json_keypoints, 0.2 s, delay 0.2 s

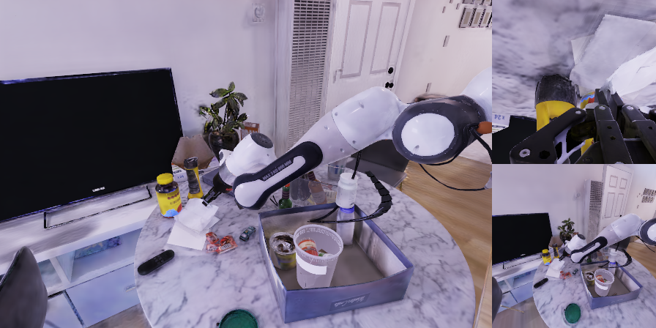R 879 202 77, 59 22 -78, -34 94 0, 8. Camera 238 598 591, 66 -61 -45, -69 -72 -3
{"arm": {"points": [808.6, 175.6, 170.1, 884.3, 188.5, 76.7, 874.5, 215.2, 76.8]}}

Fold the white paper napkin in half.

{"arm": {"points": [804.0, 174.7, 152.6, 879.2, 190.8, 59.9, 872.2, 210.0, 59.8]}}
